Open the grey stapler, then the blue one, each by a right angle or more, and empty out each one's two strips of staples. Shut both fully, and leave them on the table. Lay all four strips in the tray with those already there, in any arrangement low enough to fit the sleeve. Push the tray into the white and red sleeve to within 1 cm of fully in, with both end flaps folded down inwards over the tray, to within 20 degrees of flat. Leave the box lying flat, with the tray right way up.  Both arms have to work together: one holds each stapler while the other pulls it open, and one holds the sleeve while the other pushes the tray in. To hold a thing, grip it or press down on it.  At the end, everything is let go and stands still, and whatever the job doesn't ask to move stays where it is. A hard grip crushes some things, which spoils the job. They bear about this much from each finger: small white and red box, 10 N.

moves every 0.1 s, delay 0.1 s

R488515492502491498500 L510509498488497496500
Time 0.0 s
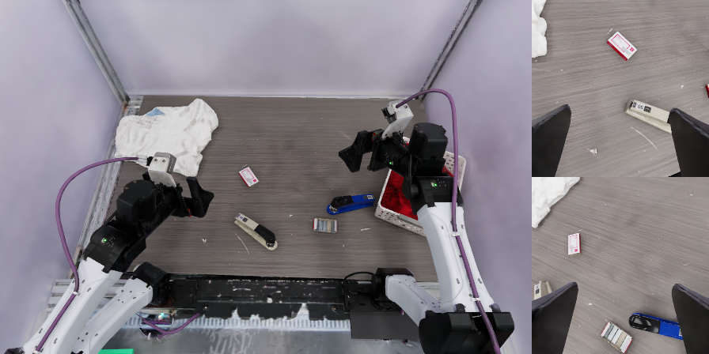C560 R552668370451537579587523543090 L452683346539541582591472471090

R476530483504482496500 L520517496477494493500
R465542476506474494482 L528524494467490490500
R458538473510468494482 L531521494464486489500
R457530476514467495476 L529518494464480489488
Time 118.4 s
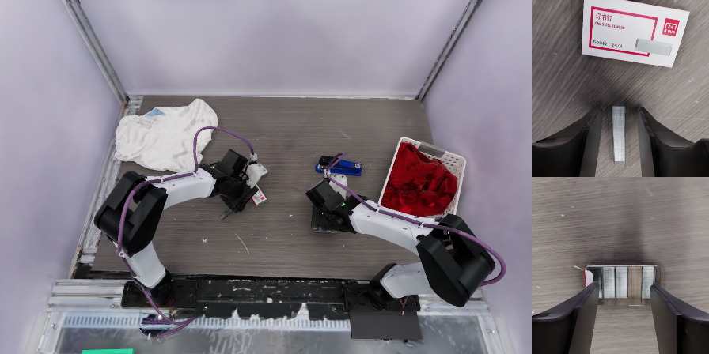C560 R542733346506587548599499490049 L475736362531591526565500424029

R500500500500501500492 L498502499499499501483
L497502498
L497502498
L497502498
R501501501501500508500 L498502498
R503503502501500516500 L498502498
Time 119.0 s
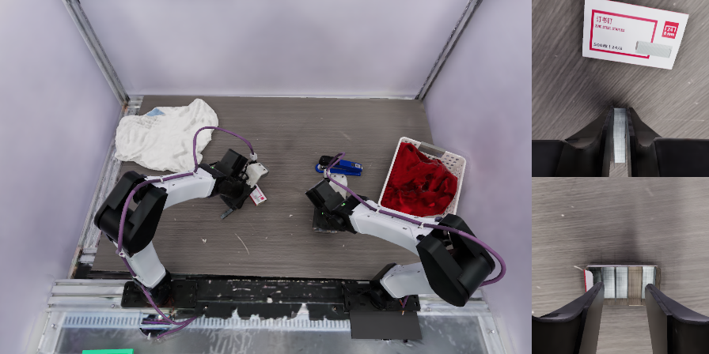C560 R542733346505587548599500490040 L475736362532591526565500424011

R502503501501500515500 L498502498
R497501502501498510500 L498502498
R491500502501496505500 L498502498
R492501501500496502500 L498502498
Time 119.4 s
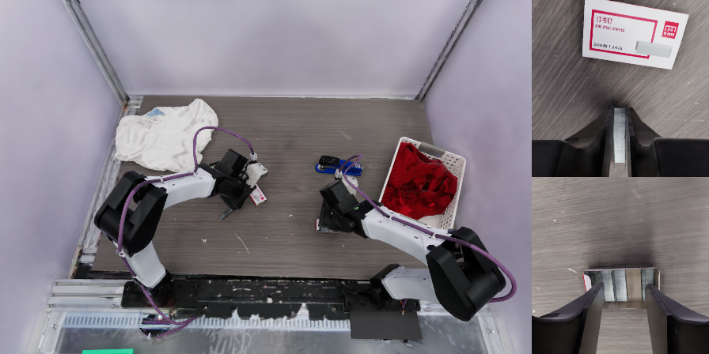C560 R544734347497587550598512486040 L475736362532591526565500424011

R495502499500497501500 L498502498
R497503498499497500500 L498502498
R497503498 L498502498
R498503498 L498502498
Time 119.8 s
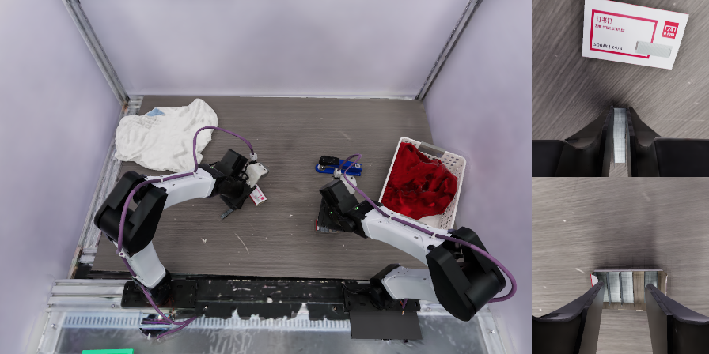C560 R543734347494586550598514488040 L475736362532591526565500424011

R499502498 L498502498
R500502499 L498502498
L498502498
L498502498
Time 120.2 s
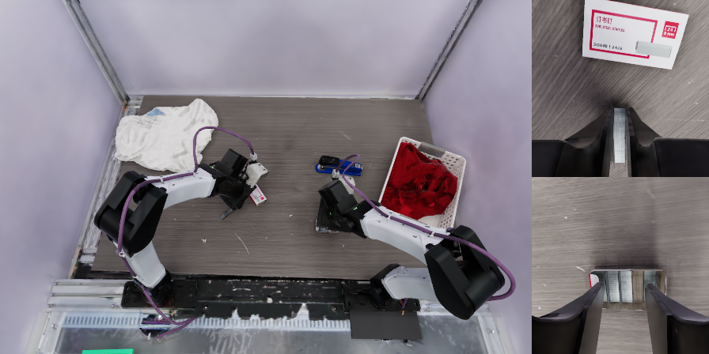C560 R542734347494587549599513489040 L475736362532591526565500424011

L498502498
R501500500500500500509 L498502498
R501500500500500500509 L498502498
R501499500500500500507 L498502498
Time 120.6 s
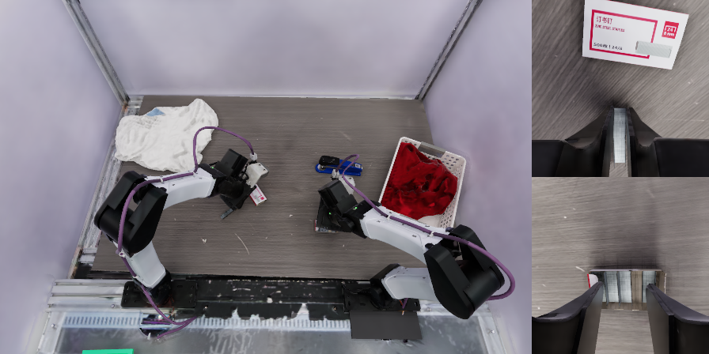C560 R542734347494587549599513489045 L475736362532591526565500424011

R501498500 L498502498
R501497500500500500506 L498502498
R501496500500500500506 L498502498
R501496500 L498502498
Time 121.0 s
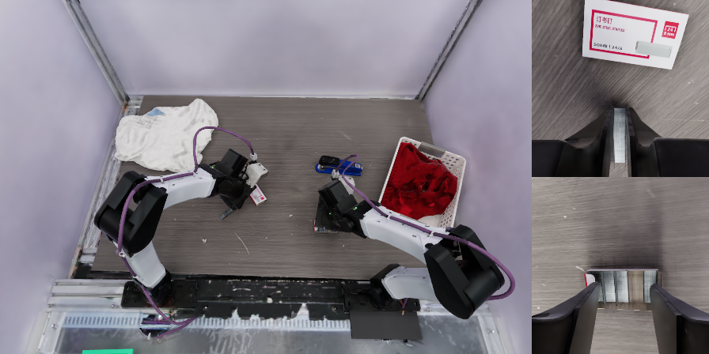C560 R542734347494587549599513490049 L475736362532591526565500424011

R501495500 L498502498
R501495500 L498502498
R501495500 L498502498
R501495500 L498502498
R501496500 L498502498
R501496500 L498502498
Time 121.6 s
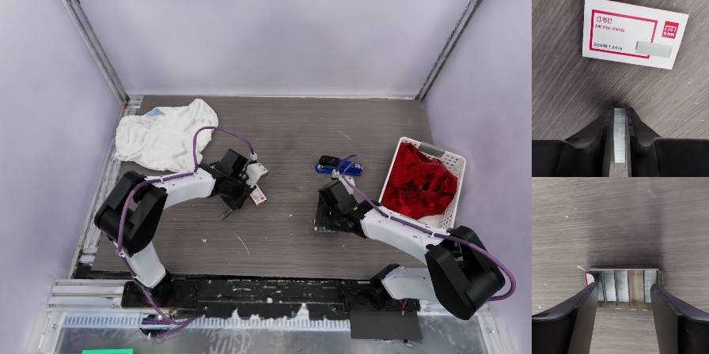C560 R542734347493587549599514490051 L475736362532591526565500424011

R502497500 L498502498
R502498500 L498502498
L498502498
L498502498
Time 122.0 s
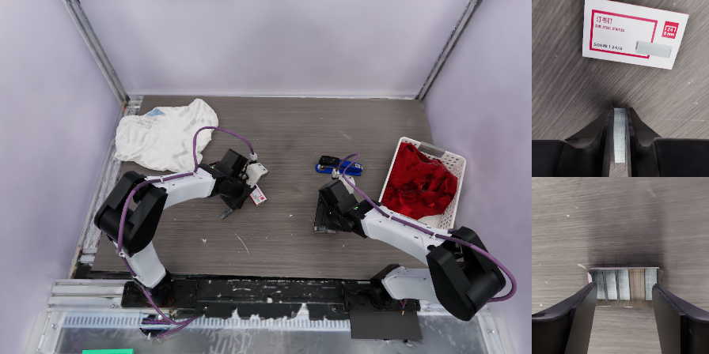C560 R542733347493587549599513490053 L475736362532591526565500424011

L498502498
L498502498
R499499501501501501508 L498502498
R499499501501501501508 L498502498
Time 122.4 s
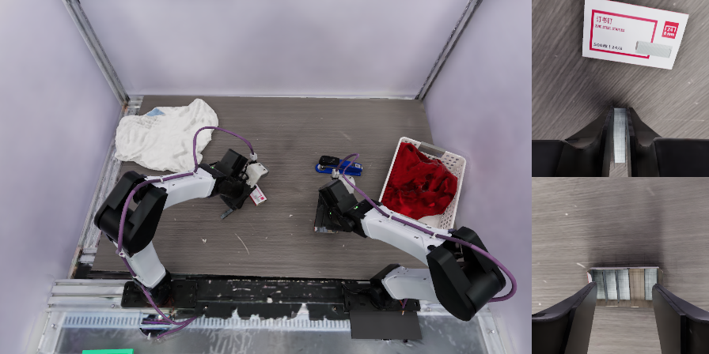C560 R542733346494587549599513490054 L475736362532591526565500424011

R500500501501501500507 L498502498
L498502498
L498502498
L498502498
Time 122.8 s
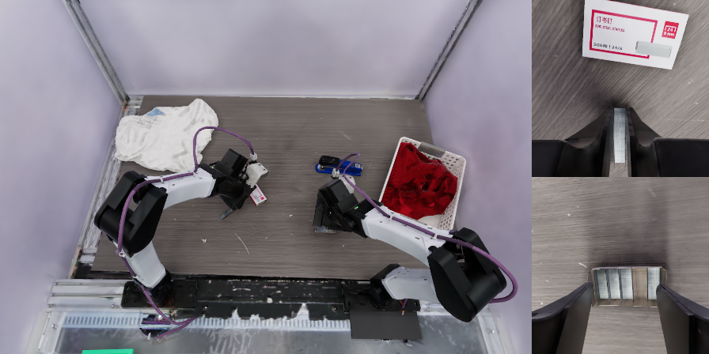C560 R542733347493587549599513490061 L475736362532591526565500424011

L498502498
R501501501501501500493 L498502498
R501501501500501500493 L498502498
R501501501500501500494 L498502498
L498502498
L498502498
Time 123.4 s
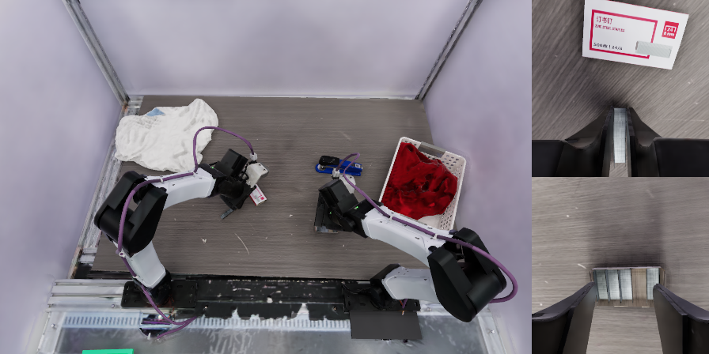C560 R542733347494587549599513490055 L475736362532591526565500424011

L498502498
R498494499500499500500 L498502498
R497486499 L498502498
R496479499499499492500 L498502498
R494471501499499485500 L498502498
R494475502500499487500 L498502498
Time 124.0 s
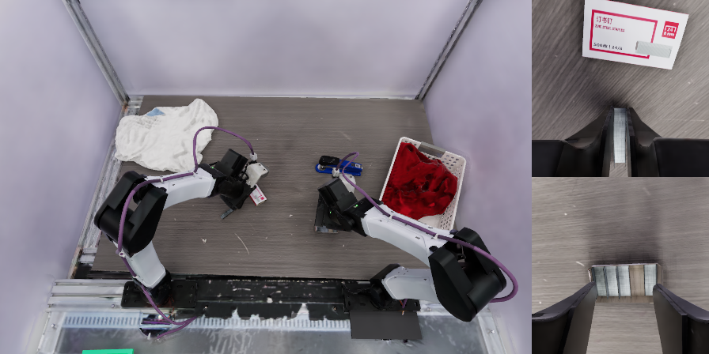C560 R542730347497587549599510490055 L475736362532591526565500424011

R502488498499500490500 L498502498
R511498494498502493500 L498502498
R509499495498501495500 L498502498
R504498497 L498502498
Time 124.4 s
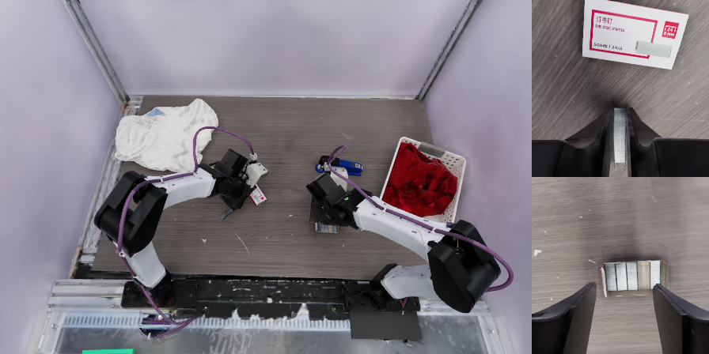C560 R540726347503587549600501490055 L475736362532591526564500424011

R502497498 L498502498
R500497499 L498502498
R499497500 L498502498
R497497501 L498502498
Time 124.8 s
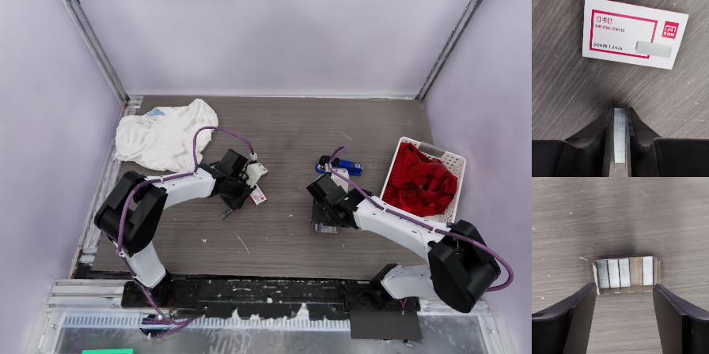C560 R542726346506588547599499490055 L475736362532591526564500424011

R498498502 L498502498
R498498501 L498502498
L498502498
L498502498
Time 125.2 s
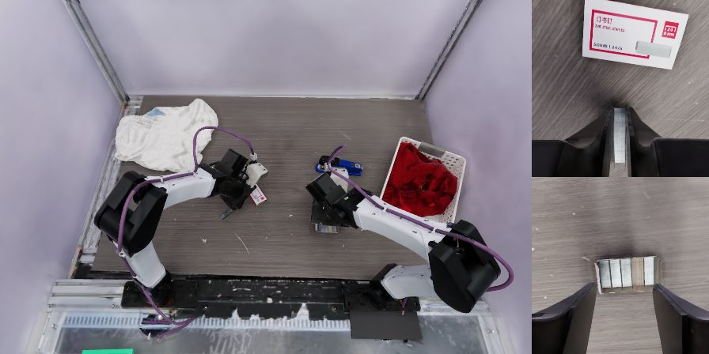C560 R541726347506588548600499490055 L475736362532591526564500424011

L498502498
R497494509502504513500 L498489498498499500500
R494488518504509525500 L499476499
R489483526506512537494 L507468504491493491500
R485482527507513543494 L516461511486489482500
R478484524506510545485 L527458518482484472500
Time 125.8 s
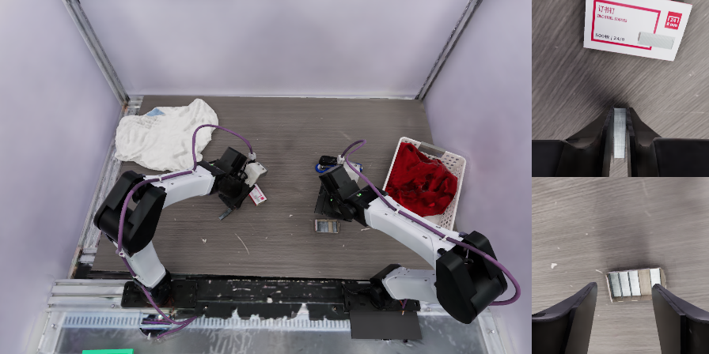C560 R542721352494585552596519480051 L474734363532592523566496425011

R474483525506508546488 L533463517477482467500
R473480526507508548485 L536468510473483465500
R473476528509508549492 L539467508472483464500
R473472528510509549494 L541462510473483462500
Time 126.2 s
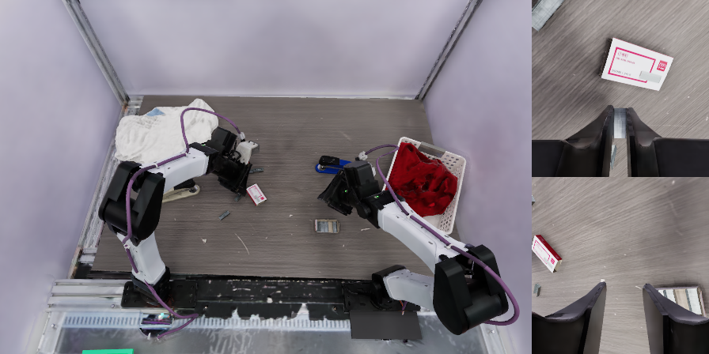C560 R540719360472576559577554468034 L479729370551585514574466442011

R473467530512509549500 L543457513475483461500
R474465531512509549500 L544454518476482460500
R477465531512510549500 L544451523477482460500
R476463530513509548500 L543449525478482459500
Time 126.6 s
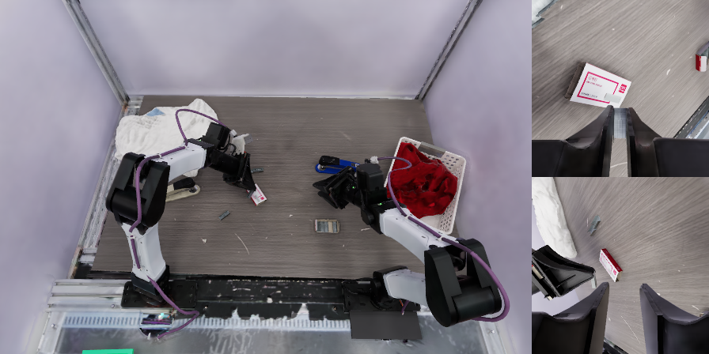C560 R535715368454556569543582463031 L488725372572569506568433471011

R474458528514509547500 L541448526479482459500
R469459523514506537500 L540448523478483459500
R464460516514503527500 L539450519477484460500
R474463509513501517500 L540451519478485461500
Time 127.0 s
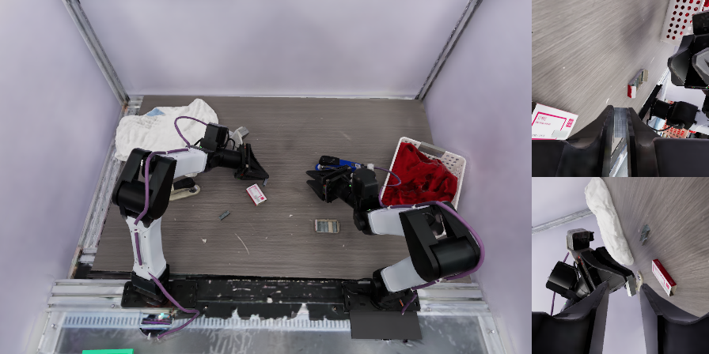C560 R528712376446535577507593463031 L498719379589545511545411501011

R487470506511501511500 L540449520480486462500
R499475507509502507500 L545451512487491469500
R501480505508501505500 L549453503494495477500
R500484503507500504500 L536458500499497485500
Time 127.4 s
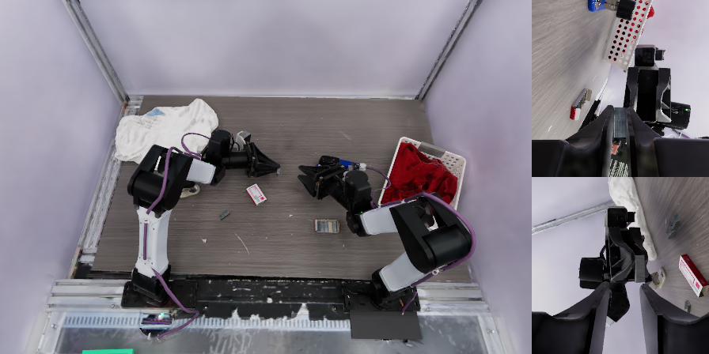C560 R523708378445526579498595467031 L508715384595523519517405527011

R499486502506499503500 L522464502502498489500
R499489502505499502500 L510471506503498492500
R500493501504499501500 L506476507503499494500
R500496500 L505479506503499496500
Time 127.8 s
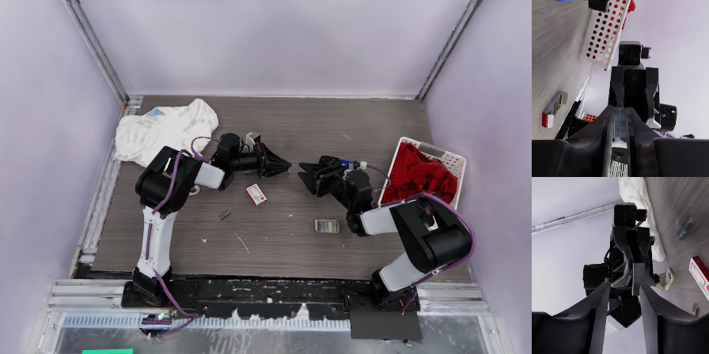C560 R523705378444521580495596472031 L515711382597516520510405530011

L505480505503500496500
L504481505504500497500
R499502498 L503482504504500497500
R499503498 L502486503504500498500
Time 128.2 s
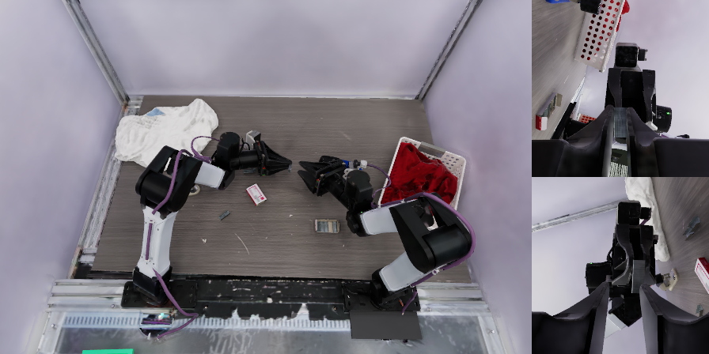C560 R523703379444519581494596474031 L515709383597514520508405530011

R500503499 L501490501
R500503499 L500492500
R500503499 L500494500
R500502499 L500494500
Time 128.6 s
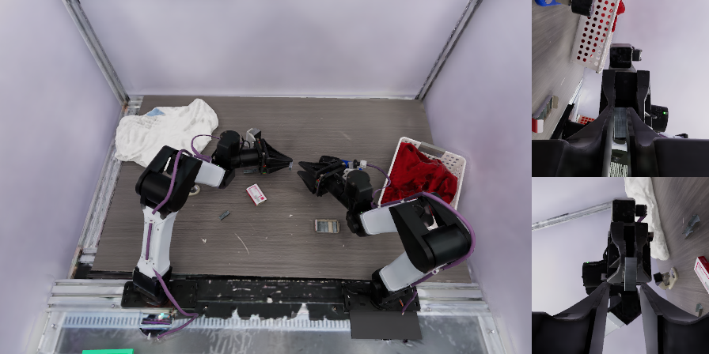C560 R522704378443519580495596474031 L515707384597513521507404528011

R501502500 L500494500
R501502500 L500494500
R501502500 L500496500
R501502500
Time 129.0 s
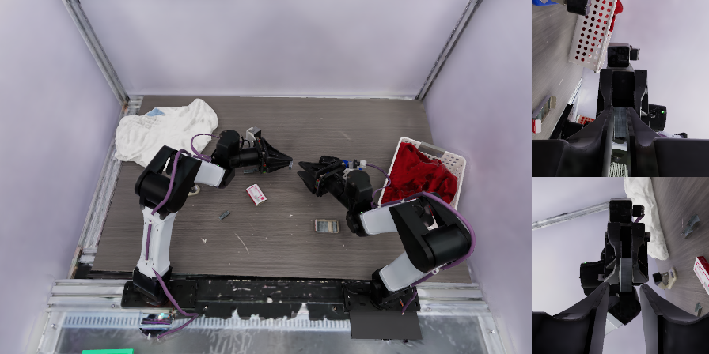C560 R522704378443519580495596474031 L515706384597512521506404527011

hold
L500502500
L500502500
L500502500
R500502499 L500502500
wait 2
L500502500
R496500502
R492500504
R491499506
R490495507
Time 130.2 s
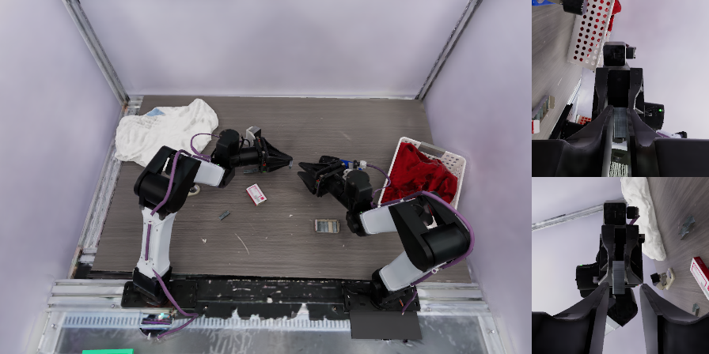C560 R522705378444521580496596472031 L515705384597512521506404527011

R488492506
R490492506
R490494506501501501493
R490495506501501501493
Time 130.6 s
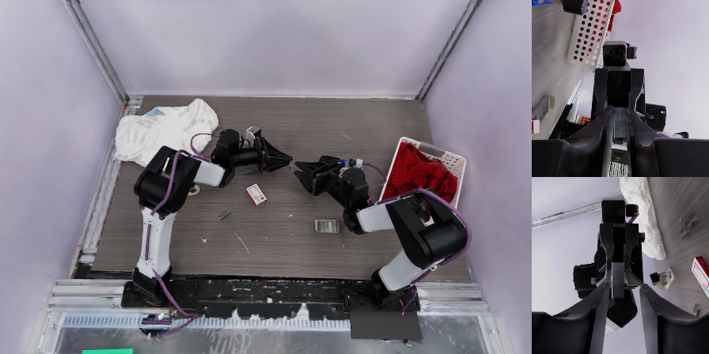C560 R520705379443521579496596472030 L515705384597512521506404527011

R490494505501501501495
R492494504
R495493504
R496493503
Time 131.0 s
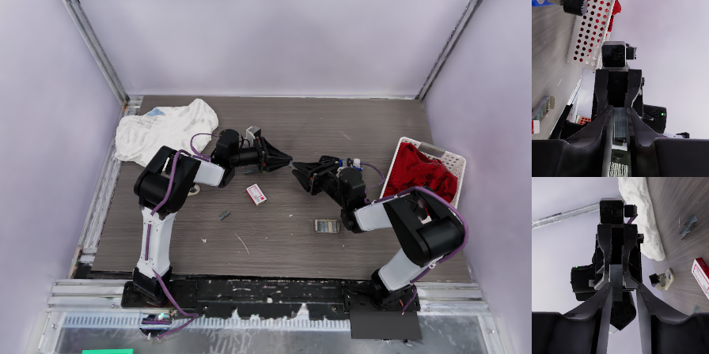C560 R518705380443521579497596472025 L515705384597512521506404527011

R496493503
R496493503
R496493503
R496494502
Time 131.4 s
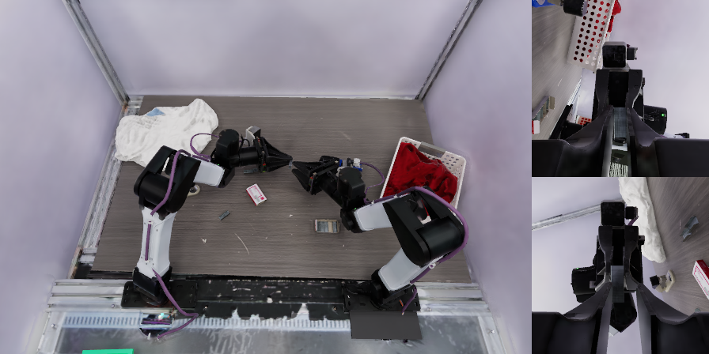C560 R518705380444521580497596473025 L515705384597512521506404527011

R499497501
hold
hold
hold
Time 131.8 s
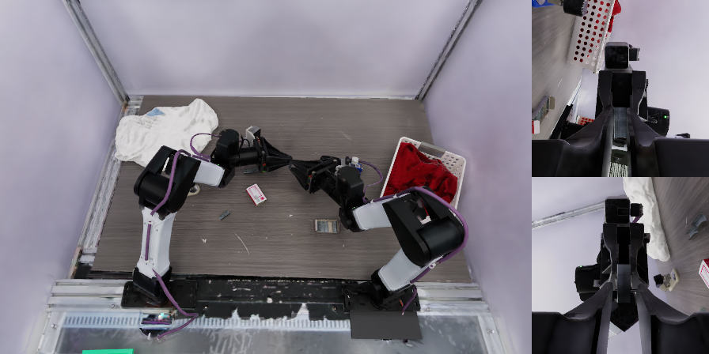C560 R517704381443520580496596473025 L515705384597512521506404527011

hold
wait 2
R501500500500500500485
R501500500500500500485
R501500500500500500489
